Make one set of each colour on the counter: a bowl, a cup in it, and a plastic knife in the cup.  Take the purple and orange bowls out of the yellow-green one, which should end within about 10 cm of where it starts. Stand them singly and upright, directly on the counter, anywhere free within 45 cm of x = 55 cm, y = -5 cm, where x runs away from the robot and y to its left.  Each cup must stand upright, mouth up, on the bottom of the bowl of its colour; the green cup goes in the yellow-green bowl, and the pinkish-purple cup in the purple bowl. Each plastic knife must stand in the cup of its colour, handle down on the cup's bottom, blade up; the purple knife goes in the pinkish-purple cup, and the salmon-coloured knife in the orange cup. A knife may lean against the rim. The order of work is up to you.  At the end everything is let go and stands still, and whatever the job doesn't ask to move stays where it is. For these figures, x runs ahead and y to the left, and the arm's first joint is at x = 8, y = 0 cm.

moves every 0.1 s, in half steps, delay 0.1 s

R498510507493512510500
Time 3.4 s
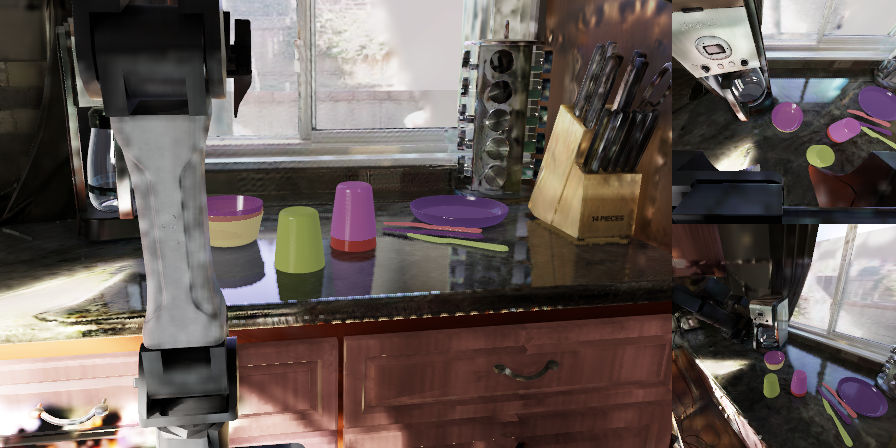C515 R458515447490568573599501513074

R494520514485524522500
R491536525473540536500
R490558534460554545500
R491570538456564549500
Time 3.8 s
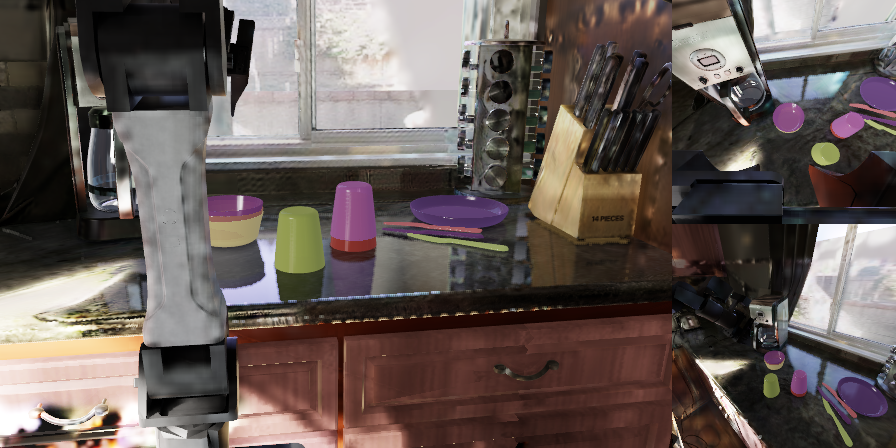C515 R457515449491570571599511502074

R491568541457570551500
R491560541461574549500
R494556544463578548500
R494558544461580547500
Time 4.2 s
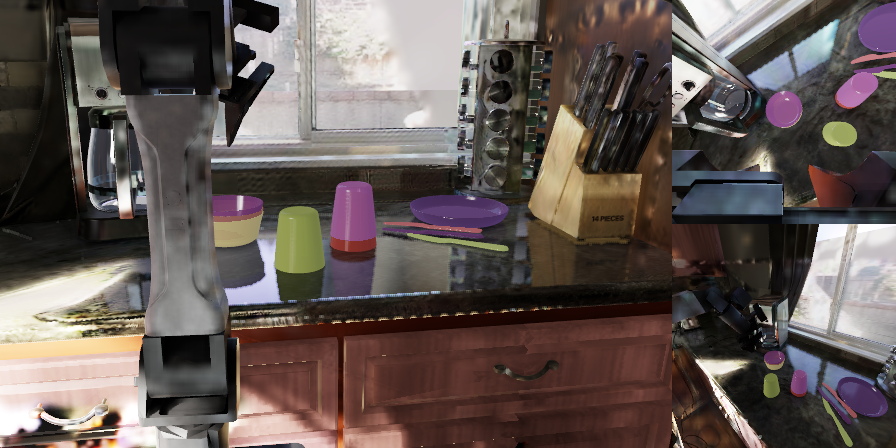C515 R456524455495582557589529466074

R498562545461580544500
R502566547462582541500
R502568547460584539500
R505568547463586537500
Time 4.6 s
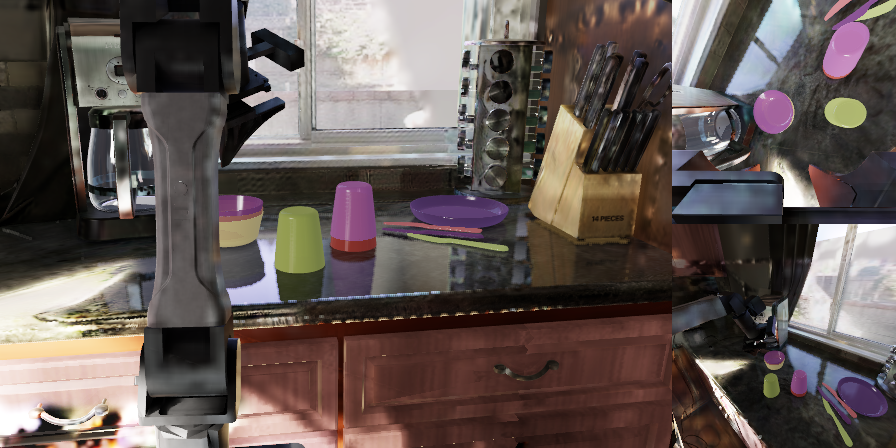C515 R456531461498590543563535430074

R508570547463586534500
R508562539469574529500
R510556534472564523500
R505540520481544518500
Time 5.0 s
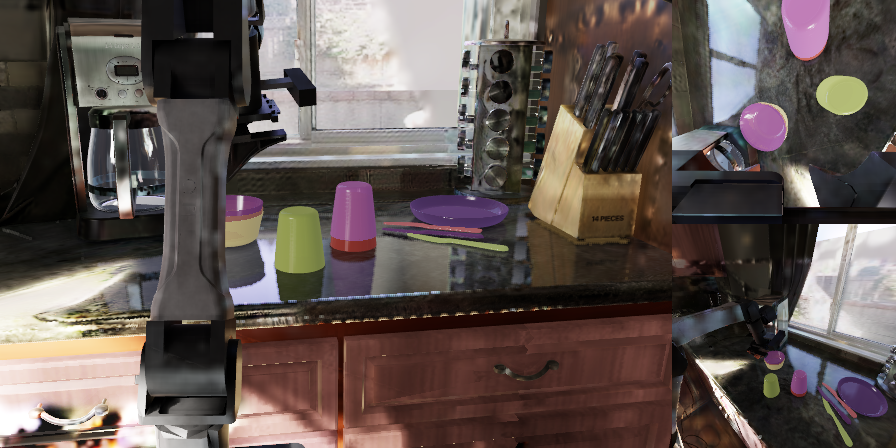C515 R457539468499595530527529408074

R502530511487526512500
R501524504490514510500
R501524501490508507500
R501524501490506504500
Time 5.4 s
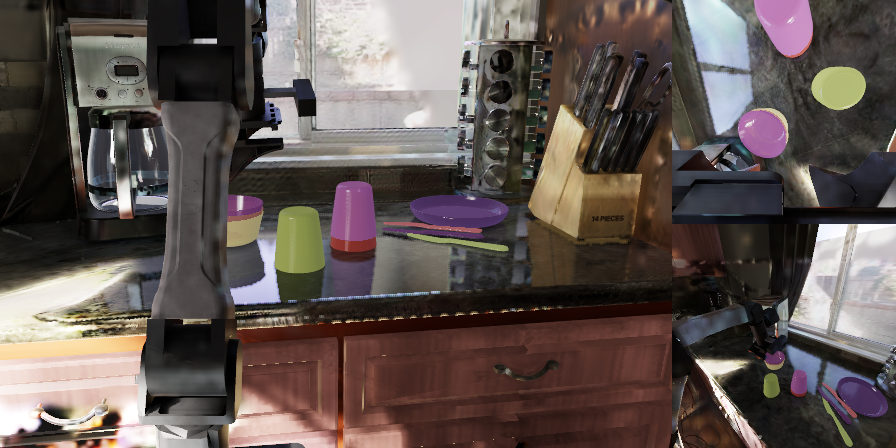C515 R458540470499596527514527405074

R501524501490506504500
R501524501490504504500
R503516500494502503500
R500506500
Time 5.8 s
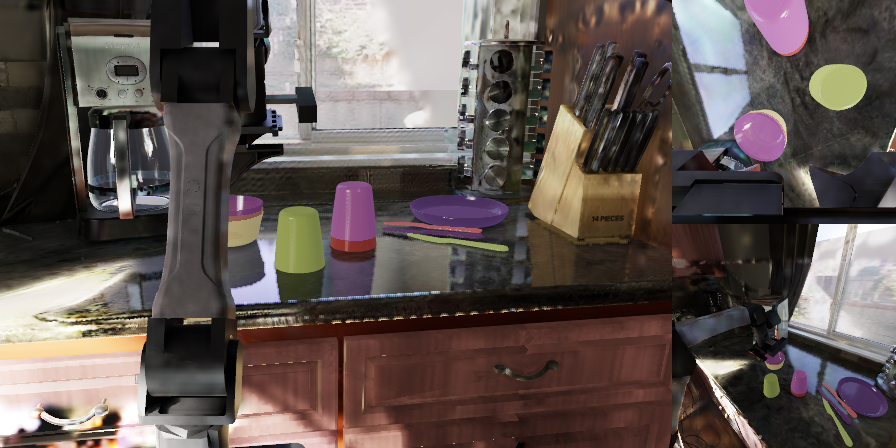C515 R458543470498597524511524403074

hold
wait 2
R498512504500500500487
R497526508500500500487
R497542511500500500482
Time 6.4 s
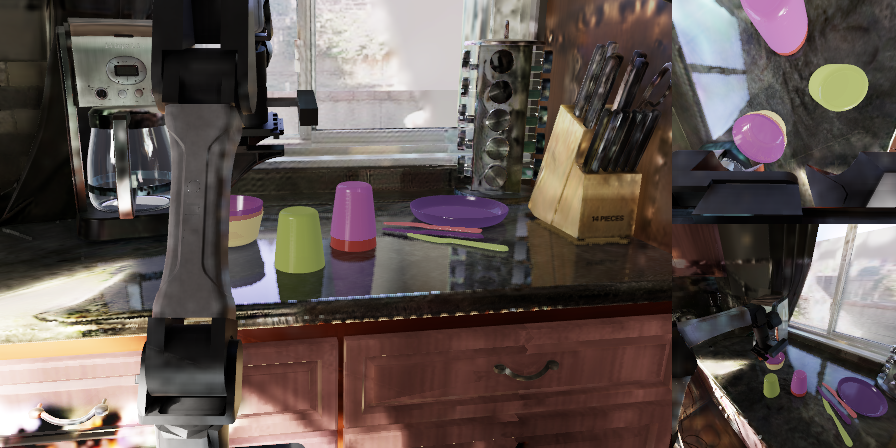C515 R458543471498597524511524404060

R495558507497498500487
R494558500494498500479
R493552498494498500494
R493544495494498500493
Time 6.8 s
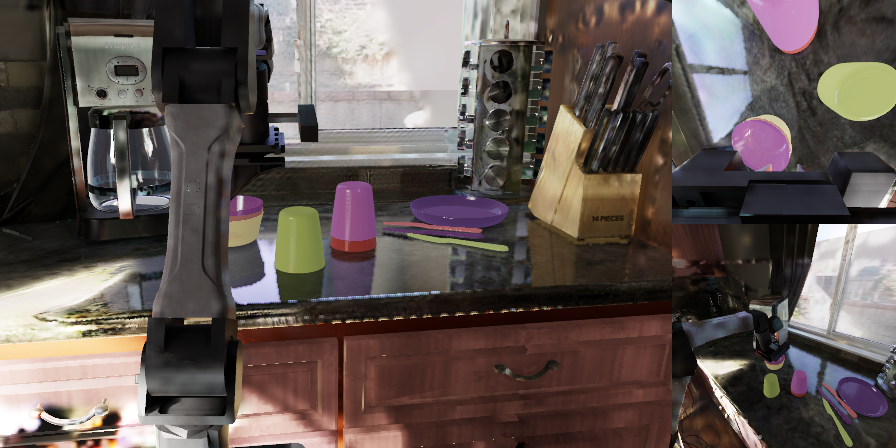C515 R458550474498597526510526404031

R493540495494498500506
R493532493
R493524493
R493522493
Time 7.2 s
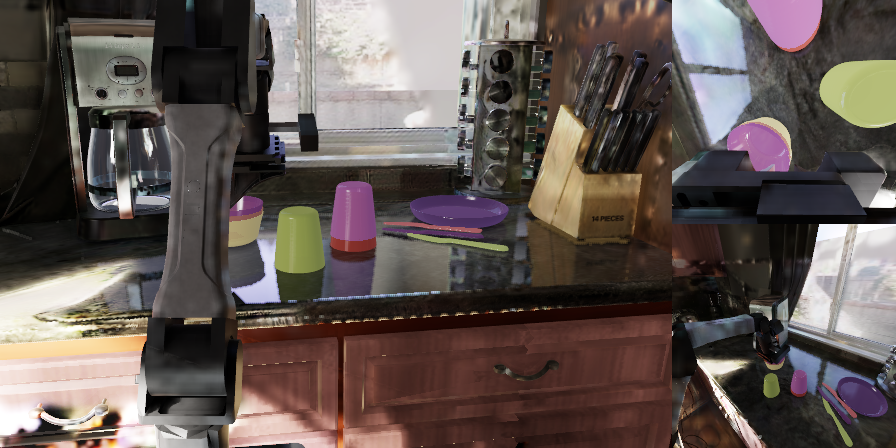C515 R458553474498597526510526404029

R493522493
R493520493
R493522493
R495518494
R496512496
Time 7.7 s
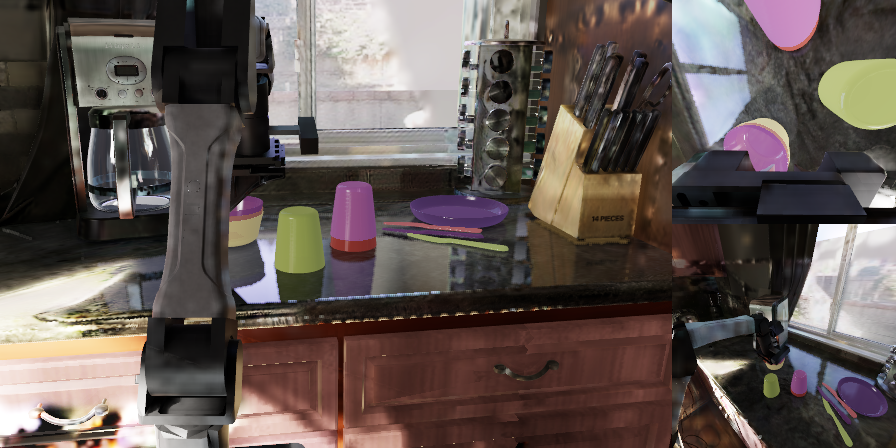C515 R458554474498597524510524404029

R496506498
R497504500
hold
hold
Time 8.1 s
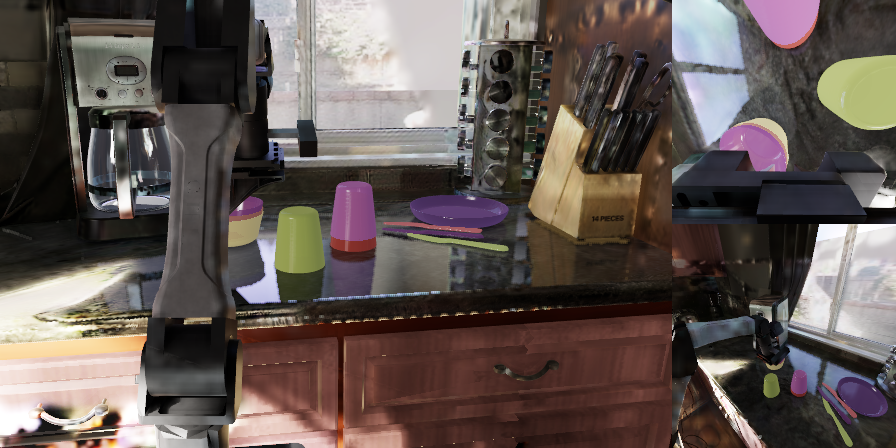C515 R457555474498597523511524403029

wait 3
R500502500
R500504500
R501504499
hold
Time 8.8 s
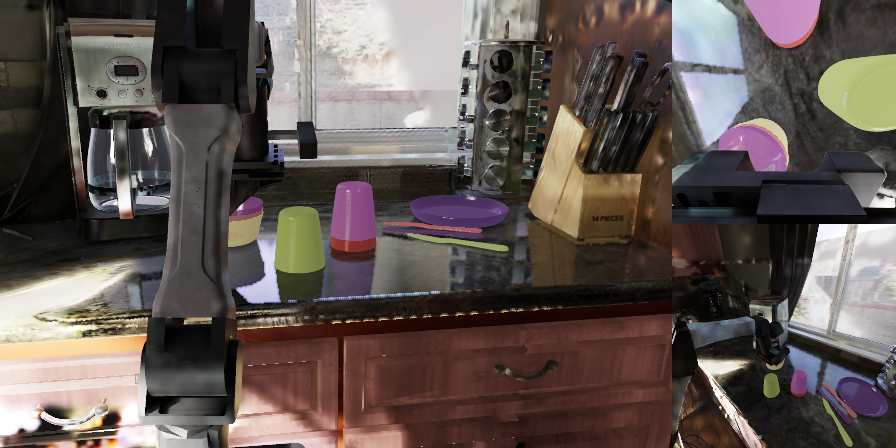C515 R457556474498597523511523403029

R500500500500500500495
R500498500500500500495
R500498500500500500492
R500498500500500500492
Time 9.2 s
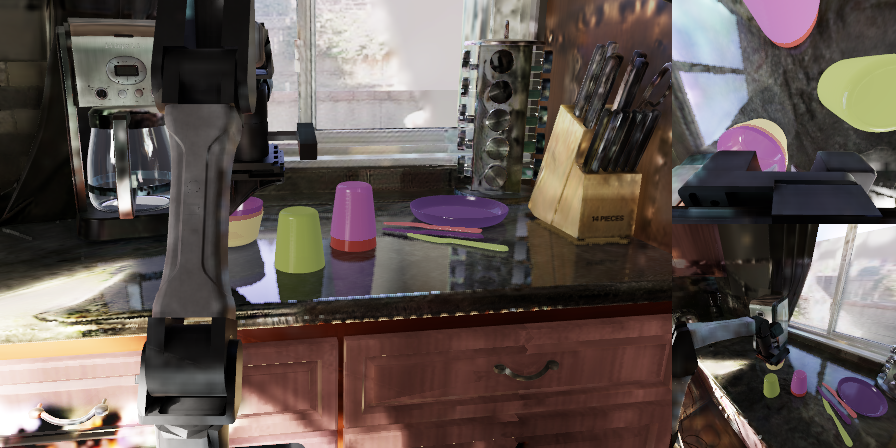C515 R457556474498597523511523403022

R500498500501500499495
R500498500500500500495
R501500499500500500494
R501498499500500500495
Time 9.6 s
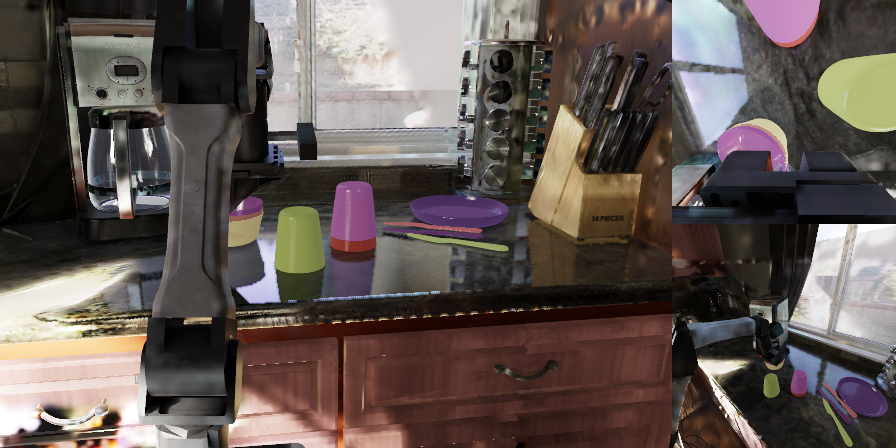C515 R457556474497597523511523403004

hold
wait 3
R501468510507500499500
R501438521514500501500
R501414518514500501500
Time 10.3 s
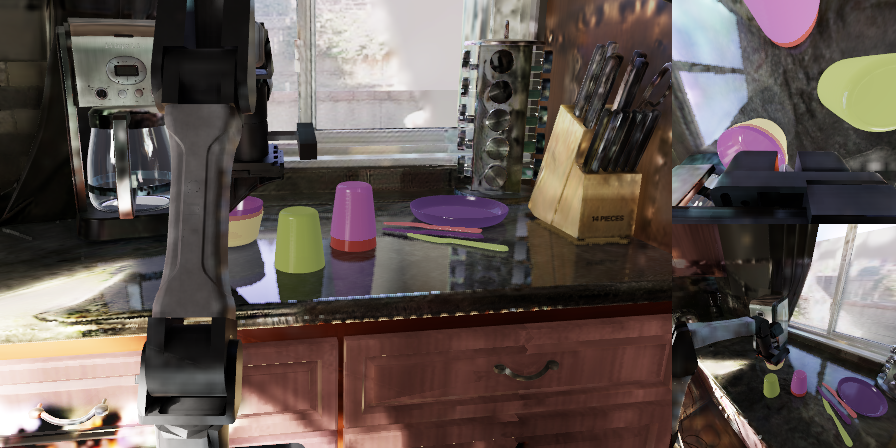C515 R457555473497597523511523403000

R499400520514500501500
R500426506506500500500
R500456500497500500500
R500480500
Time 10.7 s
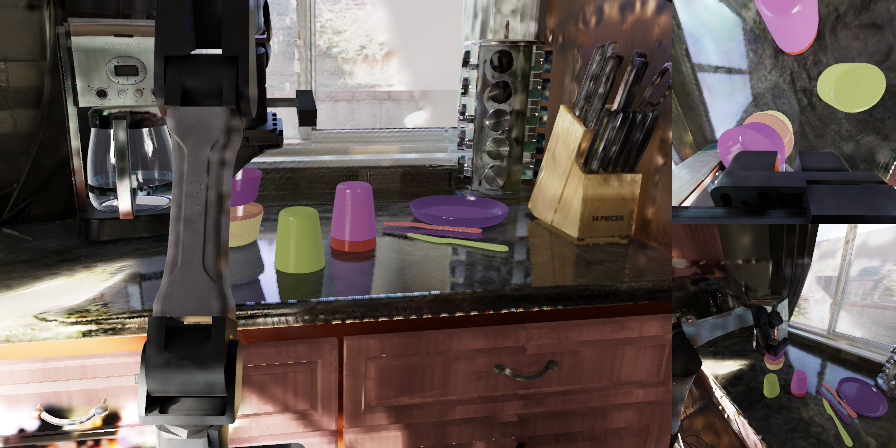C515 R457543473497597524511524404000

R501488510
R500486511506500500500
R500482508507500499500
R500480508507500499500
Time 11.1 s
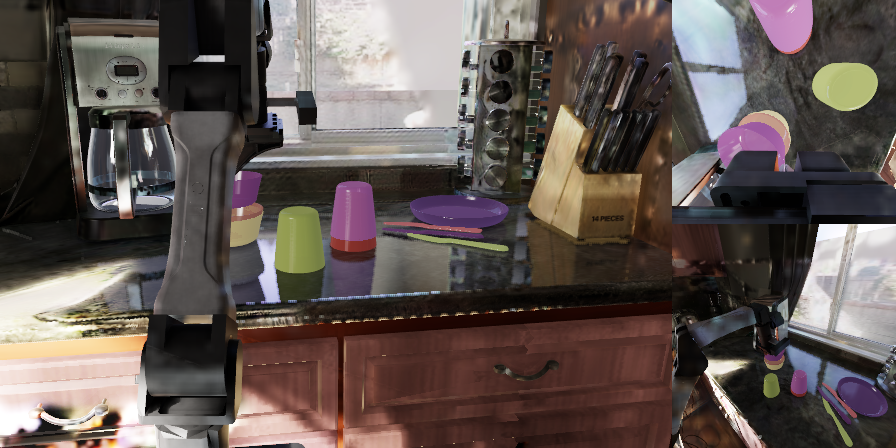C515 R457544473497598520511521403000

R501482507507500499500
R501484507
R500492503
R501494501
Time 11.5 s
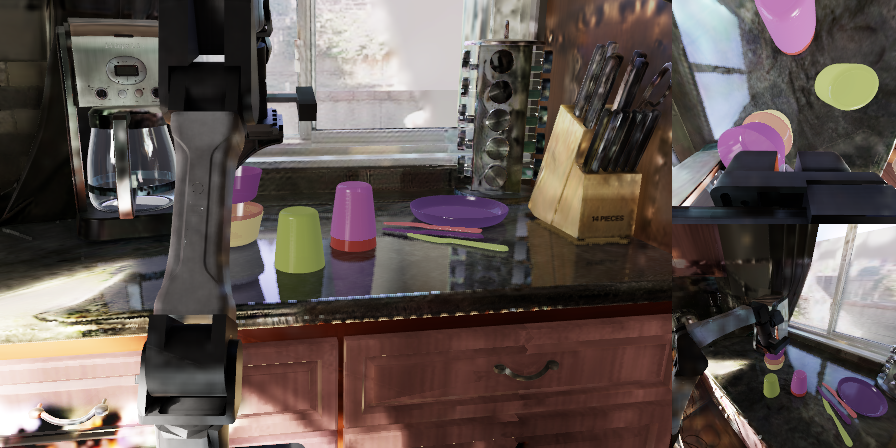C515 R457542474497597523511523403000

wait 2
R495474488507498502500
R488450478513496502500
R474412451523490504500
R460376425532486506500
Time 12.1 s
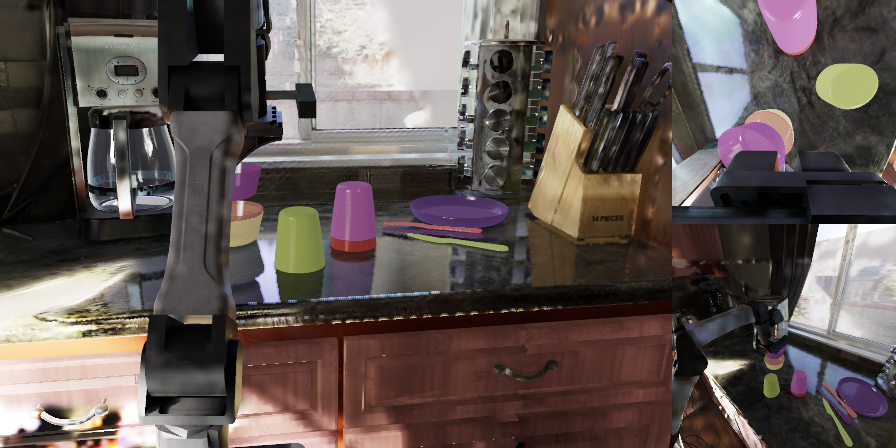C515 R457540473497597524511525404000

R443370392534478507500
R433386374531472507500
R423454364513464505500
R419514365496460501500
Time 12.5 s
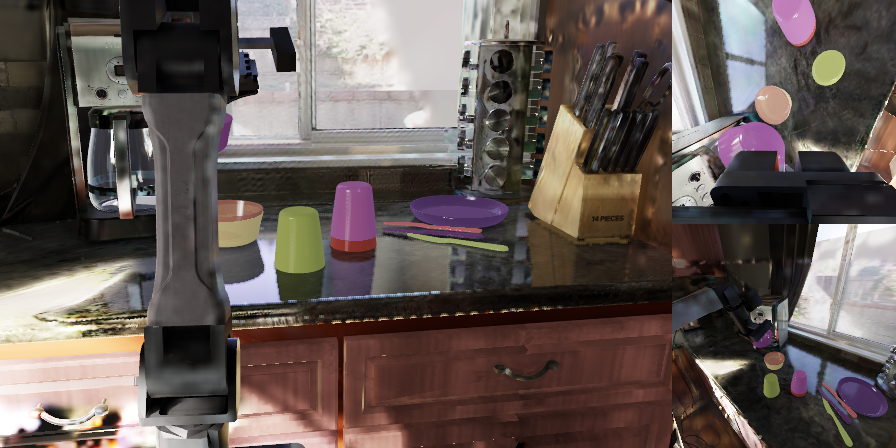C515 R448521457493591540520541411000

R426572373480460496500
R432598383475462493500
R439606393476464492500
R444606399479464492500
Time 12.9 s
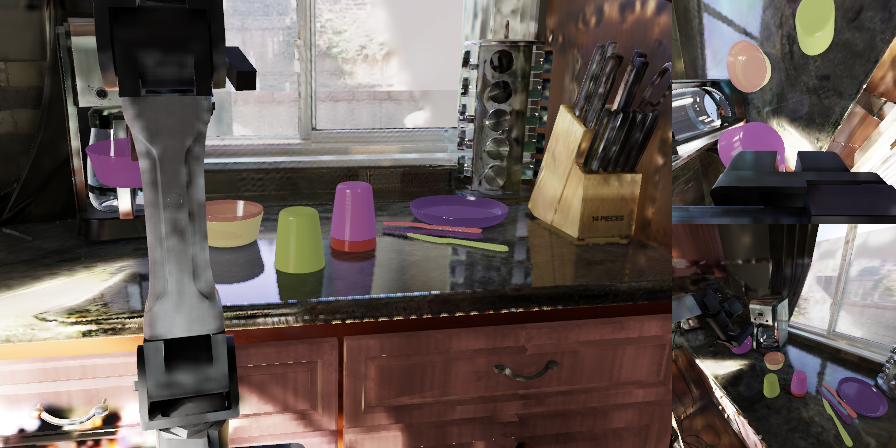C515 R435531437488595529540531414000

R443602427489468494500
R443600450494472497500
R463594469499480499500
R485592475497490497500
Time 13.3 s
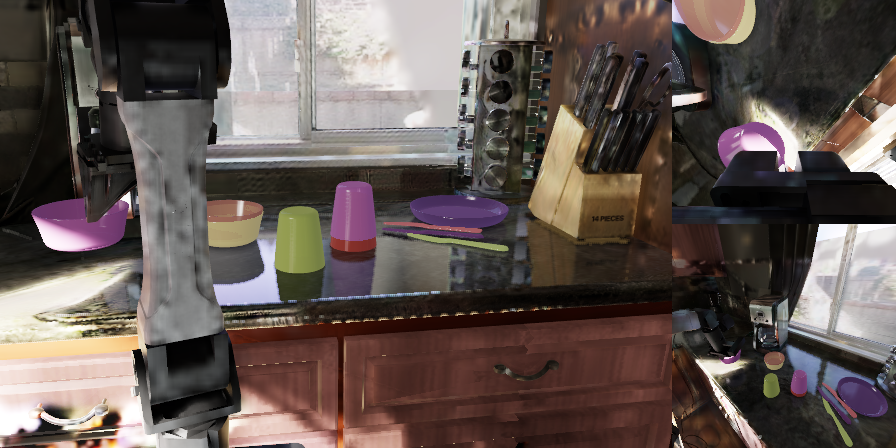C515 R423548427485597521556525421000

R502570482
R509550483
R508528488
R508518488
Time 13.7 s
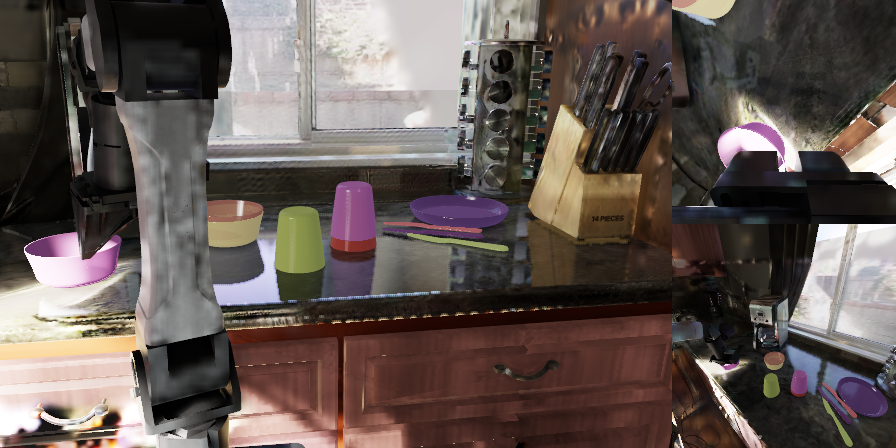C515 R422558426485597519558524422000

R508512488
R506510489
R508510488
R506504492
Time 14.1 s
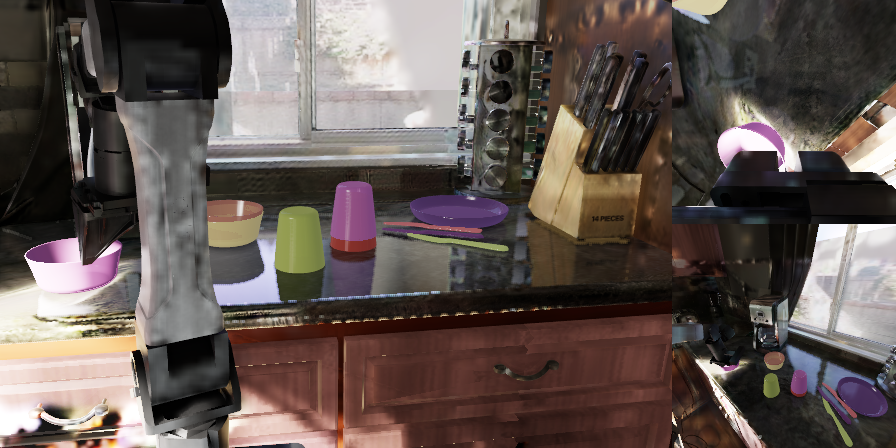C515 R422560425486597519558523422000

R503500494
hold
hold
hold
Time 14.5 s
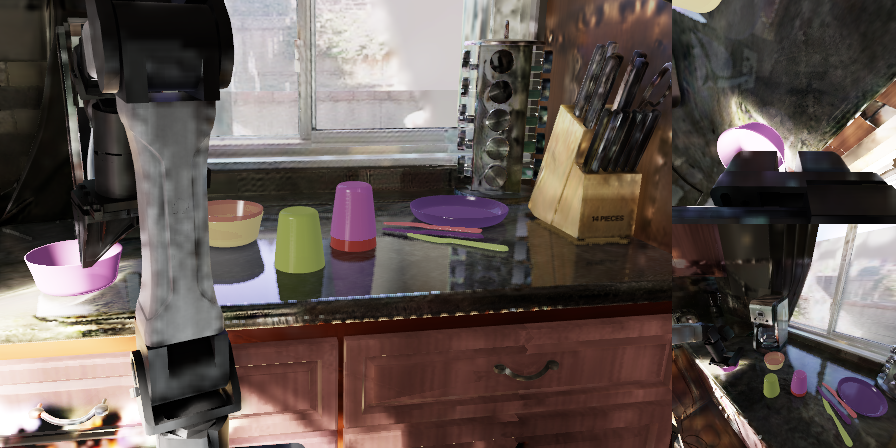C515 R423560424486597519558524422000

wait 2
R500500500500500500540
R500500500500500500540
R500500500500500500531
R500500500500500500509
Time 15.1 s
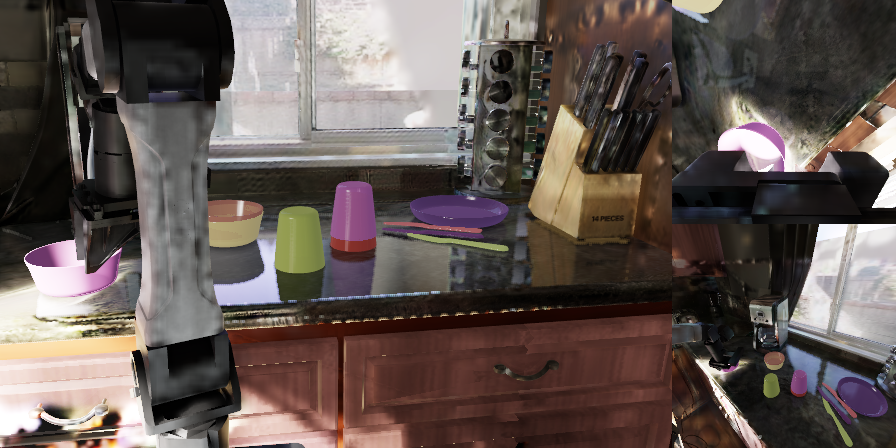C515 R423560424485597519558524422038

hold
hold
hold
hold
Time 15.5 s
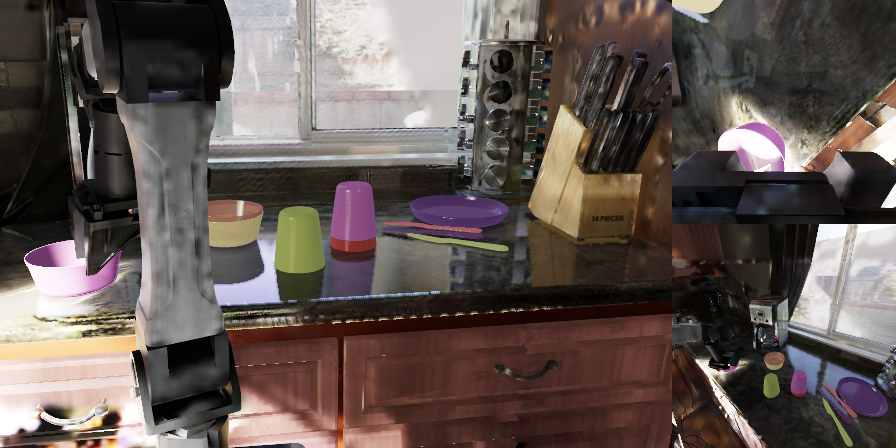C515 R423560424485597519558524422040

hold
R504474496
R509448492
R517398501507504507500
R516354523521508514500
R528328534528516518500
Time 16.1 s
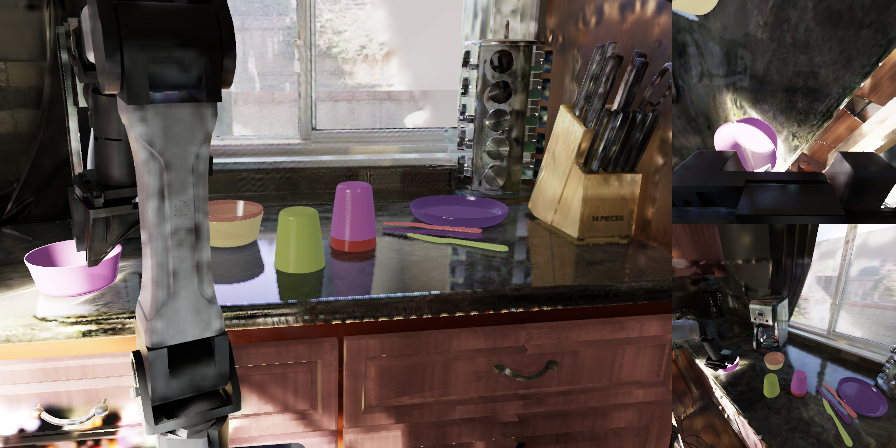C515 R425553421487598516558521422040

R538324530529520520500
R556370557518534513520
R567412588505546509520
R571486615490550501509
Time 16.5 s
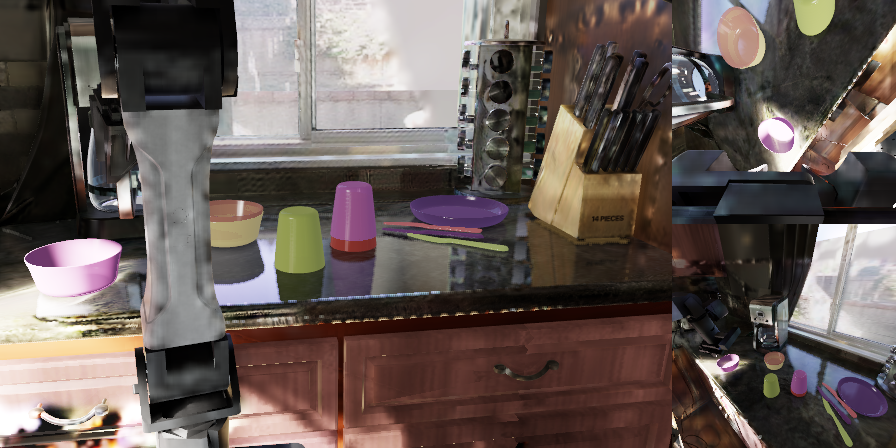C515 R434528427484593532546535418057

R567544631479550498500
R567576634475548496514
R568574639479548498514
R564560640489544497506
